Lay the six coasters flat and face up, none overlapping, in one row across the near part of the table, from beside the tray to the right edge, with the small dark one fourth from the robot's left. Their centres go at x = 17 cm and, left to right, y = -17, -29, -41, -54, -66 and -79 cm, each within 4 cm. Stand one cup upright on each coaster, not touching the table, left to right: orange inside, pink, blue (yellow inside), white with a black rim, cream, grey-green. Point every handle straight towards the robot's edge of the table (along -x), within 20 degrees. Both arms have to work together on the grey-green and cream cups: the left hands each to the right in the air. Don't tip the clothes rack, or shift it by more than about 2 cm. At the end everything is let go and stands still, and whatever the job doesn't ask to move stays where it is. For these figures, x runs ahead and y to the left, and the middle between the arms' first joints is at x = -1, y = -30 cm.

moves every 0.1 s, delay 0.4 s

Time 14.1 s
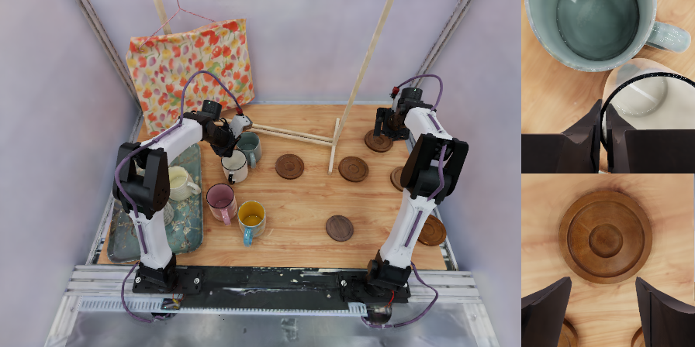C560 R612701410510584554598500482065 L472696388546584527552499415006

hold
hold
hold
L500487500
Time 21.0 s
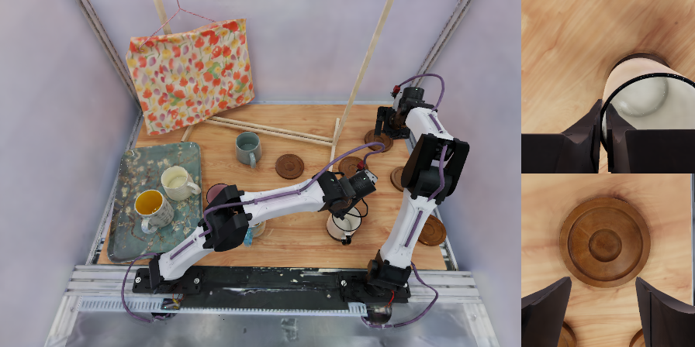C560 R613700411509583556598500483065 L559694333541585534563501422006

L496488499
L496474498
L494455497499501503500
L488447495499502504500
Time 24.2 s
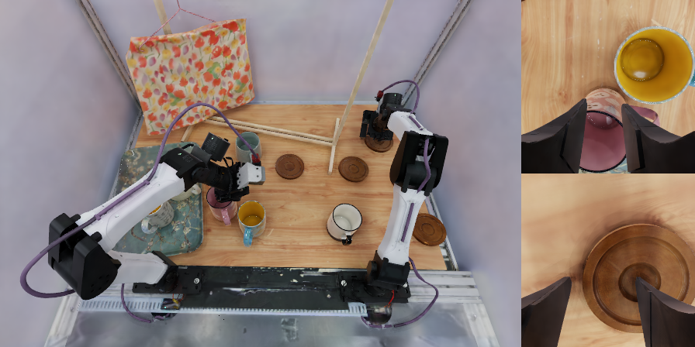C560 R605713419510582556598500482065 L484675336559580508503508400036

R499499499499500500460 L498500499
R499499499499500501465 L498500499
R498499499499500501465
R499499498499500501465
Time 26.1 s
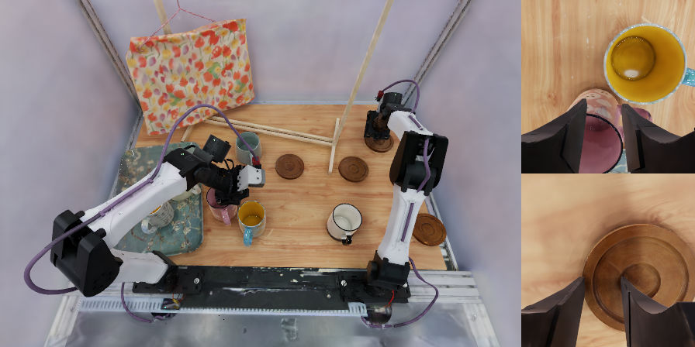C560 R606713419511583555598500481036 L483677334559581503501503400036

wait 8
R500486500 L494492501
R500472500 L487486501
R499448498501498500490 L474479501
R500425500503496499490 L463476498
R498413489505494499490 L470491493
R496405478506491498490 L483507488498504498500
R492421461506490498490 L497514485497506498500
R489439453506490498490 L501515486496505498500
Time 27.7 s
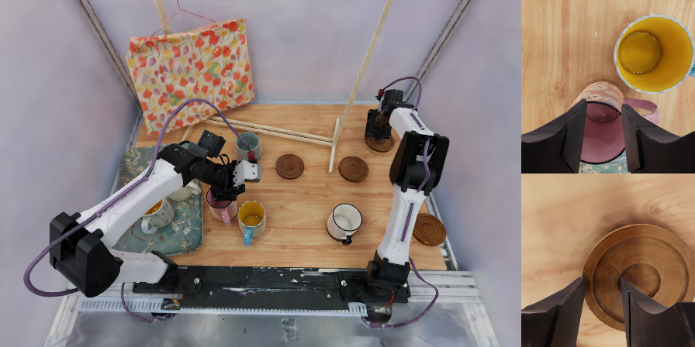C560 R605709417509585551598500482036 L479674337558581506504505400036

R479462445504489499490 L503507491497504498500
R469475446504488499490 L504504493498503497500
R458476450507485498490 L503504493498503497500
R448472454510483498490 L503504493498503497500
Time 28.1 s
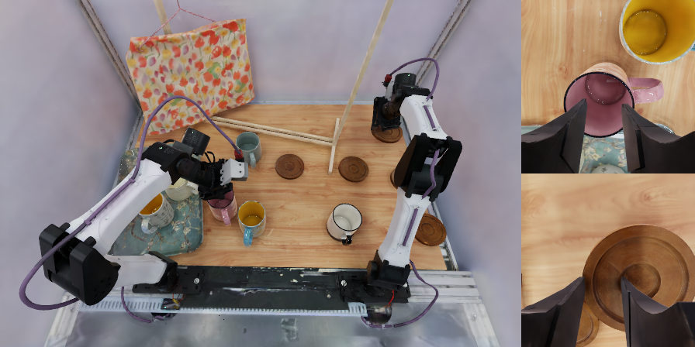C560 R602689410505585553599501489036 L472673336557582507504506400036

R440467459512480498490 L503503494498502498500
R438467461512480499490 L502501496
R440472460511480499490 L501499498
R440477457509481500490
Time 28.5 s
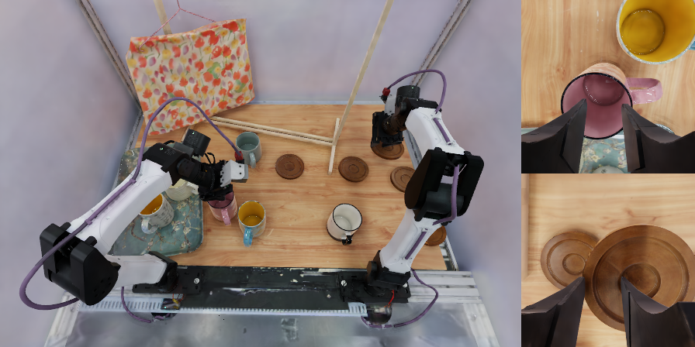C560 R596687391500588547600502496036 L472674336558581506503505400036

R440480454508481500490
R440481452506481500490
R441483450505482500490
R443484449504483500490
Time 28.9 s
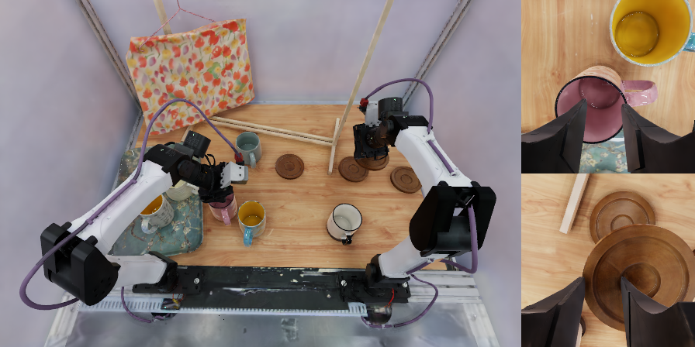C560 R576680374491586550599502515036 L473674335559580504502504400036

R445487447503485500490
R446488447503487500490
R447492447503488500490
R448497448503489500490
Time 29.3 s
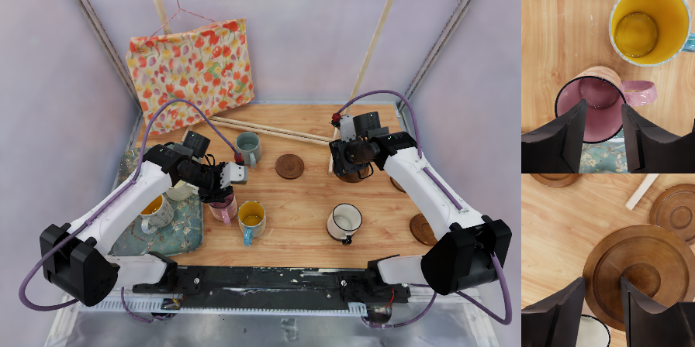C560 R553674356476584549591502542036 L473674335560580504501504400036

R453513451503491500490
R458527454504493501490
R472548466504495502490
R480558480506496504490
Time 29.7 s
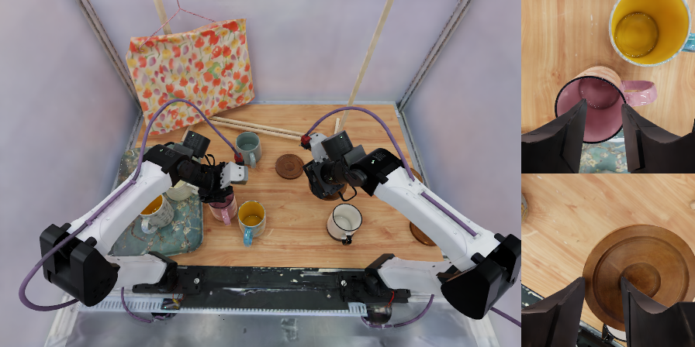C560 R533671337466584542579502561036 L473674335560580504501504400036

R490563497508497507490
R494562507509496509490
R491550513510496511490
R487537516510496512490
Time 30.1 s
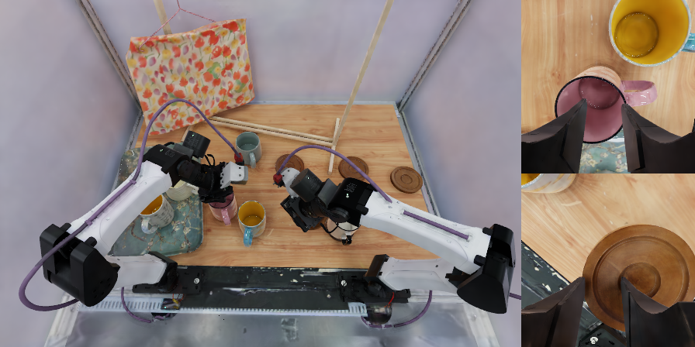C560 R522681319464587533569501572036 L473674335560580504501504400036

R482516518510497512490
R482503517509498511490
R483494515508499510490
R487493513507499508490
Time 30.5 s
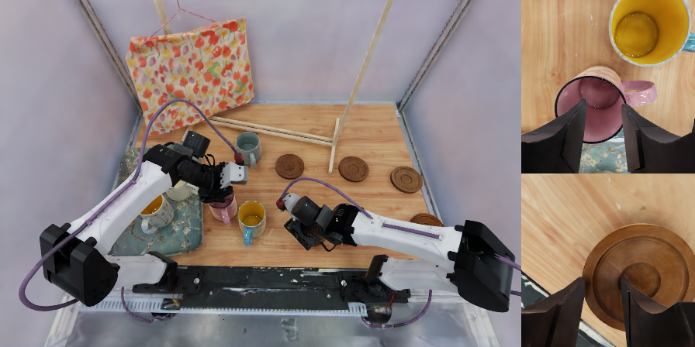C560 R526707313466589530566500575036 L473674335560580504501504400036

R491495510506499506490
R494496508505499504490
R495496507504500504490
R495495506504500503490
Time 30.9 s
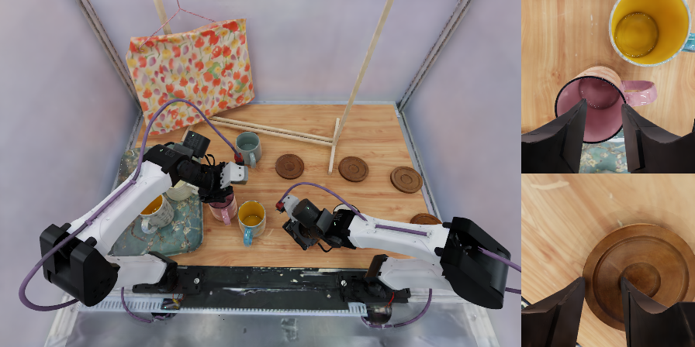C560 R524710315461586533565501576036 L473674335560580504501504400036

R496496504503500502490
R498497502
hold
hold
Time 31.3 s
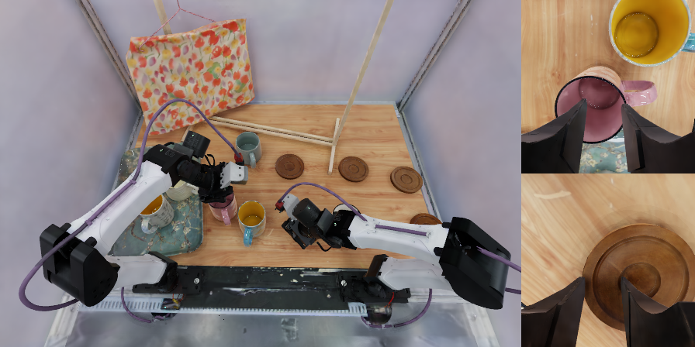C560 R523710316458584535564500576036 L473674335560580504501504400036

hold
hold
hold
R502504500
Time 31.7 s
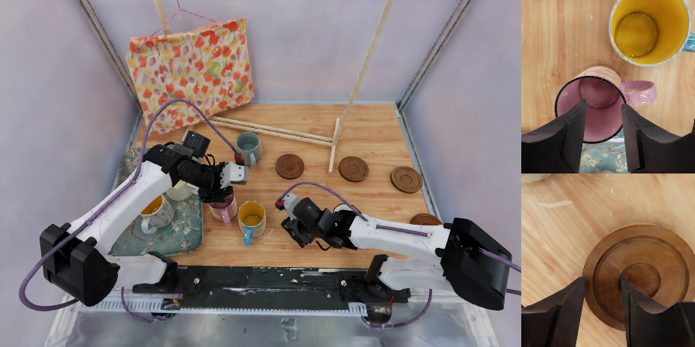C560 R522709318456582536564501577036 L473674335560580504501504400036

R502507500
R502511500
R500513501
R499513501
R498513501
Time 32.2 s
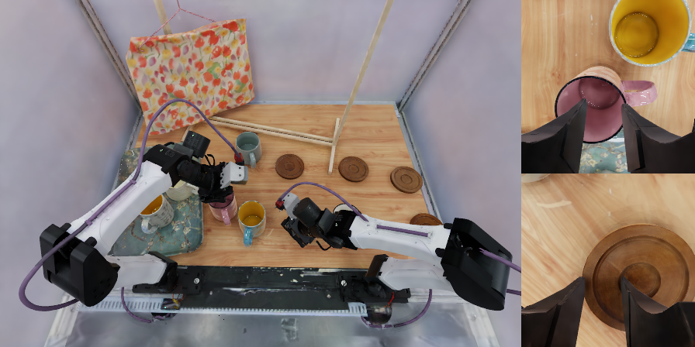C560 R522709318457582537565500576036 L473674335560580504501504400036

R497508501
R497505502
R499504500499500500515
R500503500499500500515
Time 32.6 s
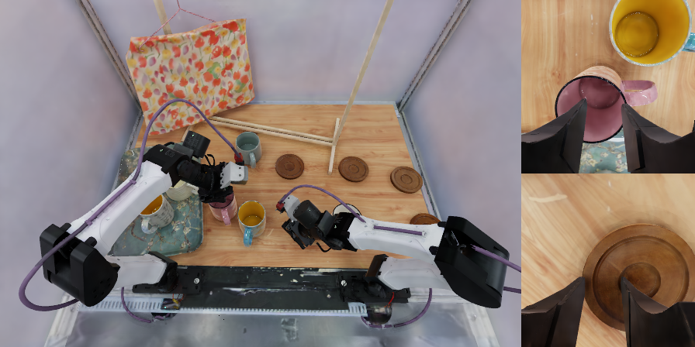C560 R523712317457583536565500576036 L473674335559580504502504400036

R500500499499500500514
R500496498
R500484498
R500472498
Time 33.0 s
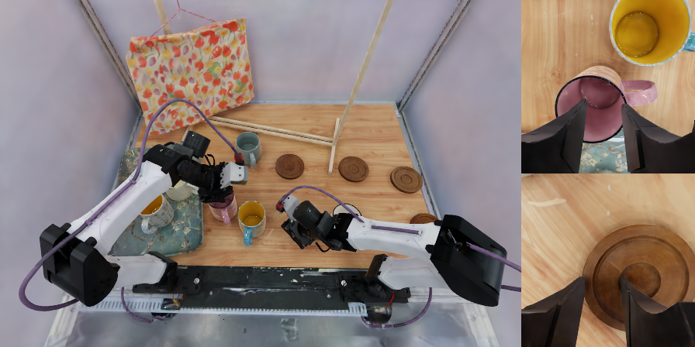C560 R522713318456582537565500576042 L473674335559580504502504400036

R497462518
R494458538499502500500
R514471556497503498500 L513502500500501502500
R535485562496503497500 L526503500500501504500
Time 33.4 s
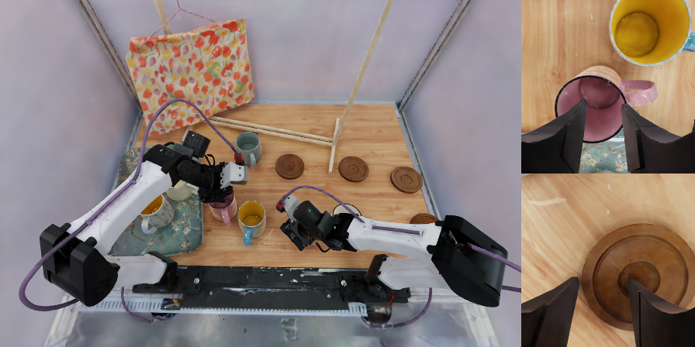C560 R522713318456582537565500576050 L473674335559580504502504400036

R555495557495501497500 L548510502500502510500
R560495552495499498500 L564512508501502515500
R559492549496497500508 L555519515504499512500
R557490549497497501508 L538526517505496508500
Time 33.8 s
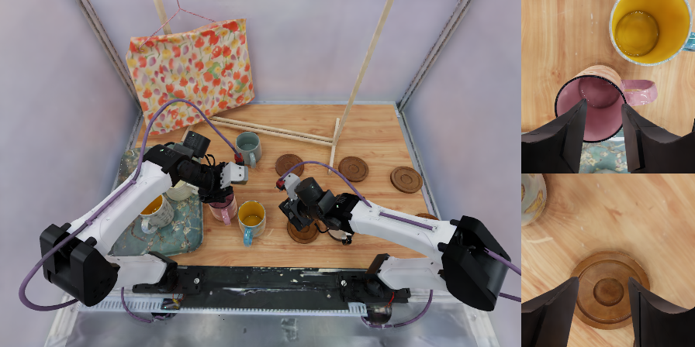C560 R521700330456579543569499573050 L473674335559581504502504400036

R558491548497496502511 L515526515505494503500
R558493548497496502506 L506522514505494500500
R555497546497495503506 L506519511504496499500
R552501544497495503500 L506516509504497498500
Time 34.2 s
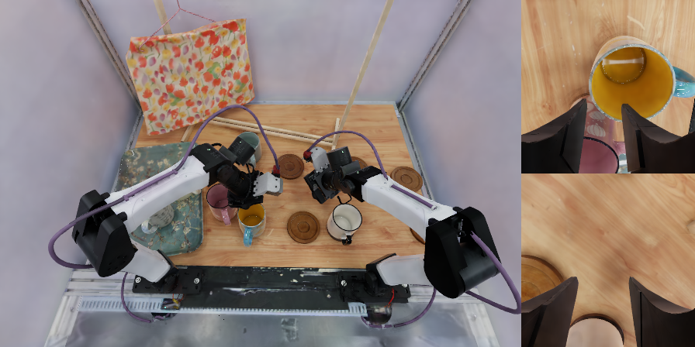C560 R542699350465582545577497564052 L490681331547588495491499400036

R532512528497494504500 L507509509503498498500
R515522514498493504500 L506505508503498498500
R498518501498493505500 L506501508502499498500
R491510500499494505500 L505501507502499498500
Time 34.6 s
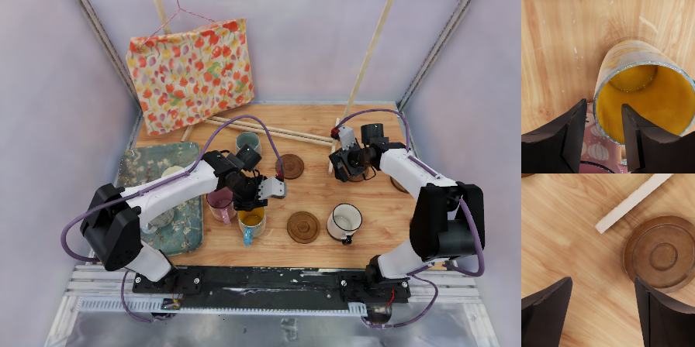C560 R564697369469582547580496560063 L491689333543590499495501400036

R491504500499496505500 L505501506
R491502499499497505500 L505501505
R491502498499497505500 L504501504
R492503498499497505500 L502500503
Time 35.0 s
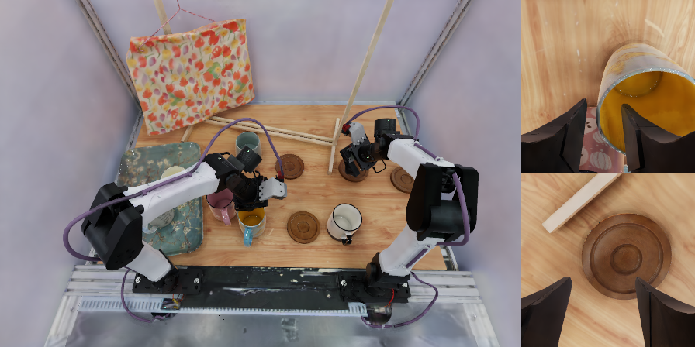C560 R576701376469584545580497561064 L492691334543590500496502400036

R493503498499498504500 L501500502
R495503498499499503500
R497501498
R499500499
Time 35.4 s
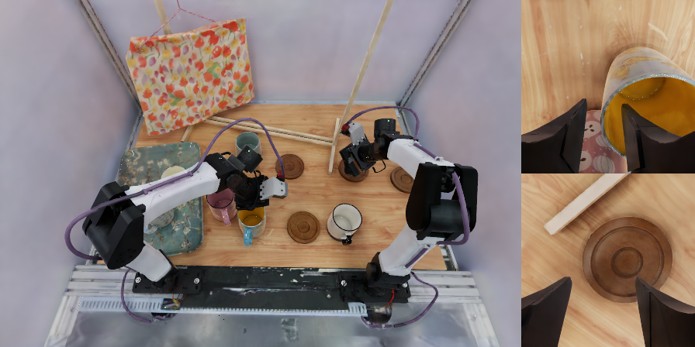C560 R575702377467583545578497562064 L493691335544590501496503400036

R500501499
L499500499500500501465
L499500499500500501465
L500500499500500501476
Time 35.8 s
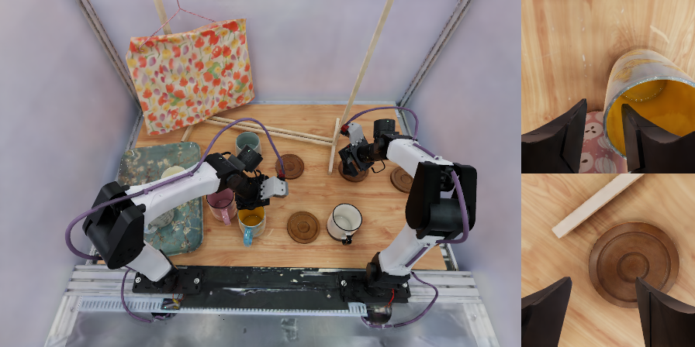C560 R573702377463582544577500564064 L493691335545589502496504400036

L499500500500500500495
L499500500500500500495
L499500500500500500495
hold
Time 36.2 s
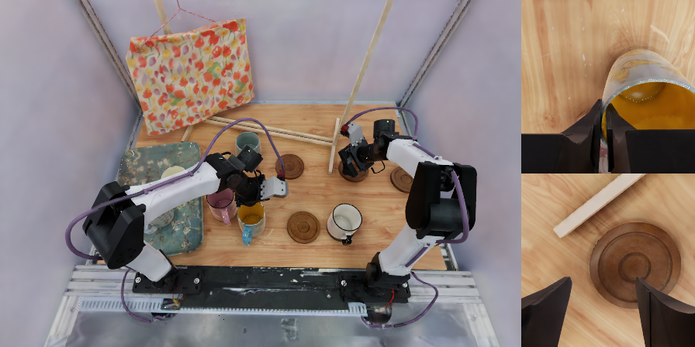C560 R573702376463582544577501564064 L493691335545589502497504400006

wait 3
L500489499
L500478499
L512463499500499500495
L524449500500497499495
L549451500501494497495
L564462497500490497495
L569479494499486498495
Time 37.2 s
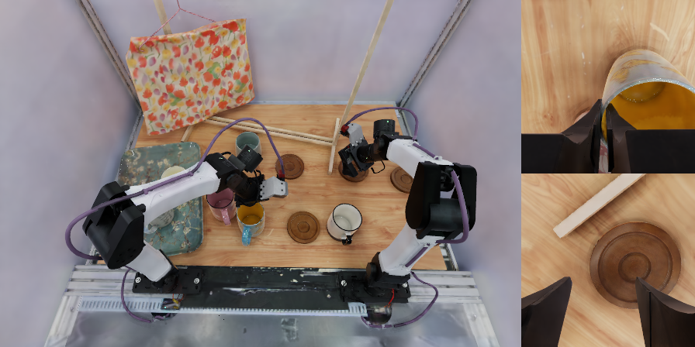C560 R573702376463582544577501564064 L492691335543590502497503400006

L570487494498484499495
L568491497499483498495
L567491500501483496495
L549498502501487495495
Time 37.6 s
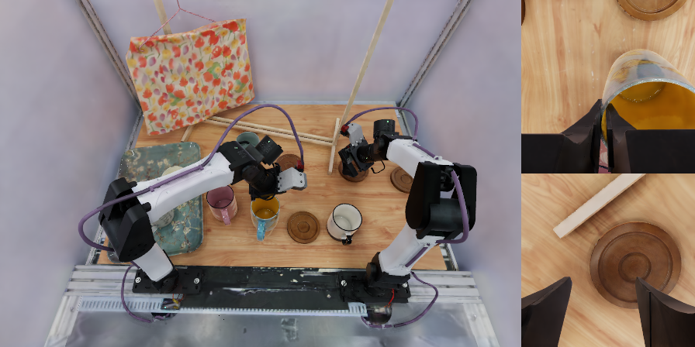C560 R573702376463582544577501564064 L504680335543590505498506400006

L530506502501490495495
L514501503501493495495
L510492505502495494495
L510487506503497493495
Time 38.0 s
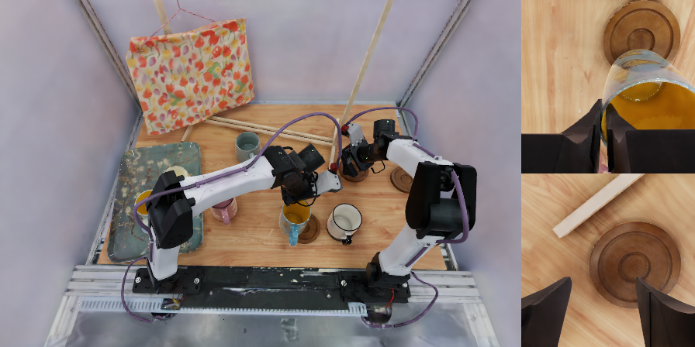C560 R573702376463582544577500564064 L527683333539592508510504401006

L511486505502498493495
L510486504502499493495
L509486504502499493495
L509486503502499494495
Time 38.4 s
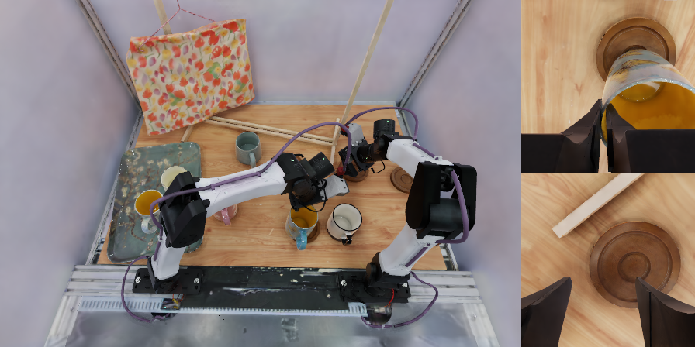C560 R573702376464582544577500563064 L530688332537593509515504401006

L507487503502500494495
L504488501501500496495
L503489501501500497495
L502489500
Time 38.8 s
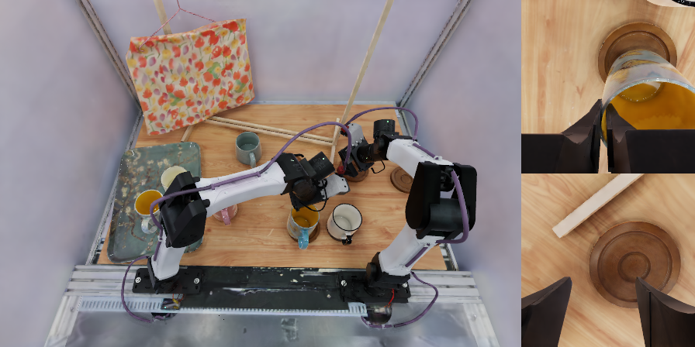C560 R573702376464582544577500563064 L531688332538592510516504401006

L501490500
L501490500
L501491500
L501493500
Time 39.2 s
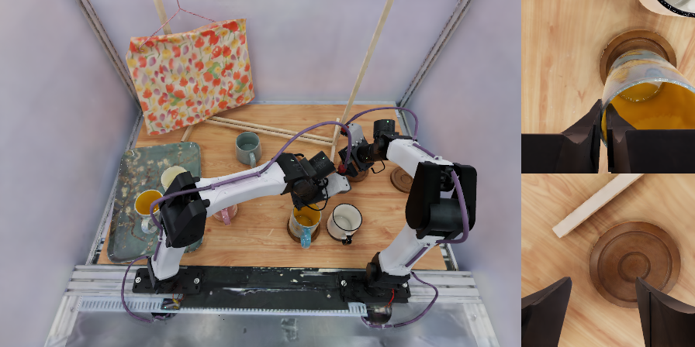C560 R573702376464582544577500563064 L532687333540591511517505402006

L501496500
hold
hold
L499502498
L499503498
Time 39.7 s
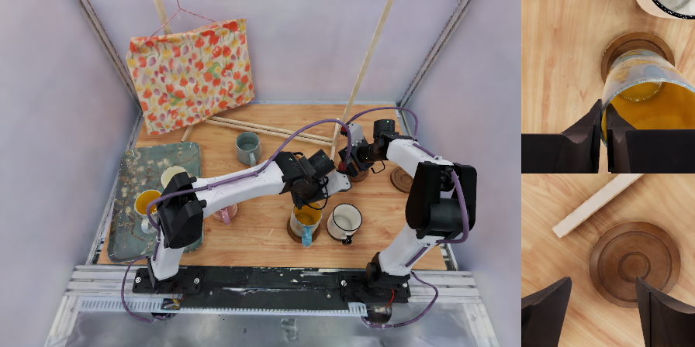C560 R573702376464582544577500563064 L533685333542590512517505402006

L499502499
L500502499
L500502499
hold
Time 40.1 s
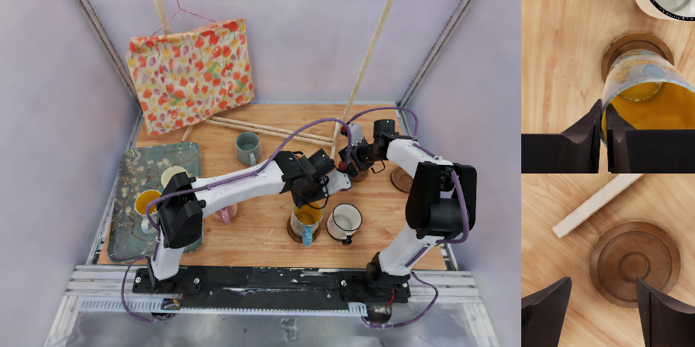C560 R573702376464582544577500563064 L533684333542590512517505402006

hold
R500511500 L500507499
R501521500 L501512499
R501528500 L501517499499501500495
R501529501 L500522499
R501521504 L500524499
R501515506 L500522499
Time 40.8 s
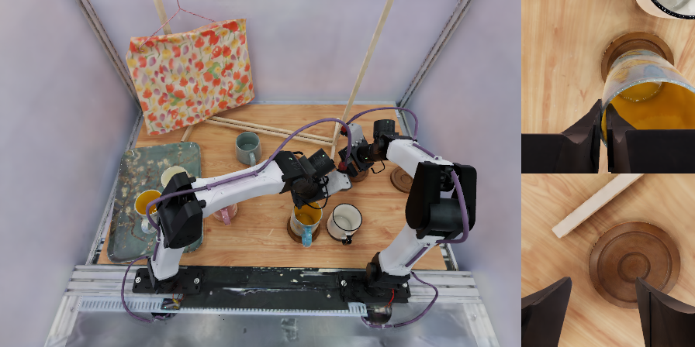C560 R573703376464582544577500563064 L533684333542590512517505402006

R501507506 L501517500
R501503505 L501514501
R500503502 L500512500500501500523
R500503500 L500510500500501500523
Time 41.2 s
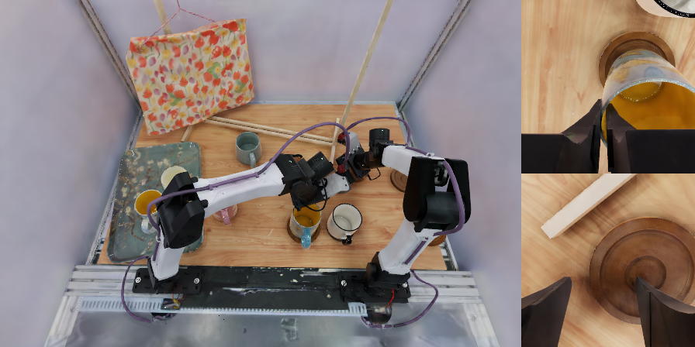C560 R573712375463583542577502563064 L533687332542590511517504402006

R500503499 L499506500500501501521
R500503499 L495504500
R500503498 L494494500500500503500
R500503498 L494483500500500504500
